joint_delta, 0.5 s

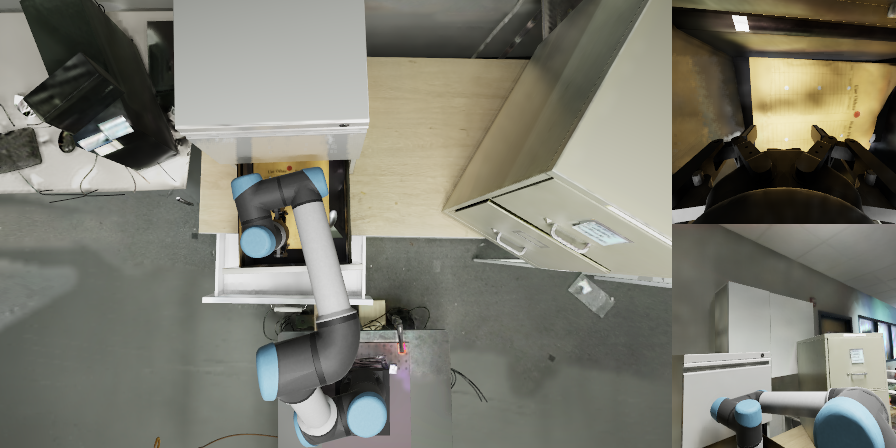R joints -166 -53 59 77 99 -257, 535 236 232, 15 -11 -98, 99 3 15, 85. Camera 473 91 1502, 6 0 -100, -1 -100 0

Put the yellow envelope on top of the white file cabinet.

R499498608404502510501
